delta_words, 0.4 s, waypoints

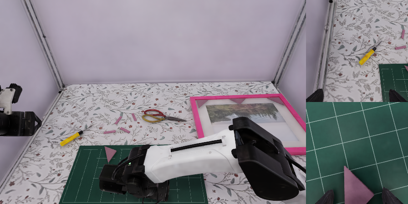R -27 613 326, 12 88 46, 97 -1 -23, 62. L -410 429 435, 4 72 70, 100 -1 -5, 84. Camera 635, -3 64 77, 100 5 0

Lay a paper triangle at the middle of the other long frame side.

R left 1 down 2 near 1 tipaway 0 close 1 L right 1 tipaway 0 open 1
